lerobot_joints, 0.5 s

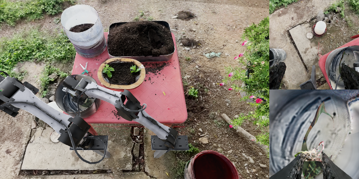R joints 64 148 138 -57 -1 -4, 253 306 59, 16 37 -92, 93 -38 1, 32. L joints 61 73 95 -82 0 -1, 127 466 312, 24 44 -87, 88 -48 0, 94. Camera -164 -36 962, 47 1 -88, 0 -100 -1
{"right_j1.pos": 64.2, "right_j2.pos": 147.9, "right_j3.pos": 138.3, "right_j4.pos": -56.7, "right_j5.pos": -1.1, "right_j6.pos": -3.7, "right_grip.pos": 34, "left_j1.pos": 60.9, "left_j2.pos": 72.8, "left_j3.pos": 94.6, "left_j4.pos": -81.8, "left_j5.pos": -0.1, "left_j6.pos": -0.7, "left_grip.pos": 100}

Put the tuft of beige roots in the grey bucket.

{"right_j1.pos": 64.6, "right_j2.pos": 150.3, "right_j3.pos": 138.7, "right_j4.pos": -55.9, "right_j5.pos": -1.6, "right_j6.pos": -4.7, "right_grip.pos": 33, "left_j1.pos": 60.9, "left_j2.pos": 72.8, "left_j3.pos": 94.6, "left_j4.pos": -81.8, "left_j5.pos": -0.1, "left_j6.pos": -0.7, "left_grip.pos": 100}
